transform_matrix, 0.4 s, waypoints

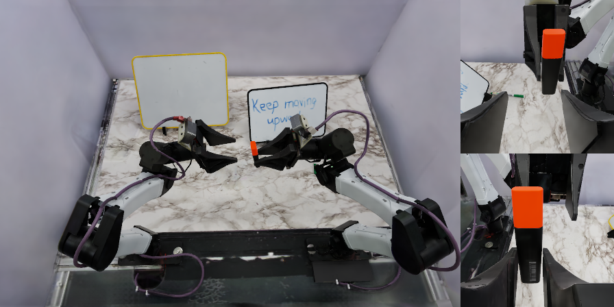R 194 -38 293, -7 99 13, 100 7 -1, 24. L 213 40 304, 4 -97 25, -100 -3 5, 58. Camera -175 50 956, 50 -1 -87, -2 -100 0
right matrix: 0.018 0.997 -0.069 0.194 -0.134 0.071 0.989 -0.038 0.991 -0.009 0.135 0.293; gripper: 0.024
left matrix: 0.042 -0.998 0.040 0.213 0.256 -0.028 -0.966 0.040 0.966 0.051 0.255 0.304; gripper: 0.058

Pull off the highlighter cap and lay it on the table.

right gripper: 0.000
left matrix: -0.004 -0.998 0.066 0.193 0.302 -0.064 -0.951 0.037 0.953 0.016 0.301 0.320; gripper: 0.059
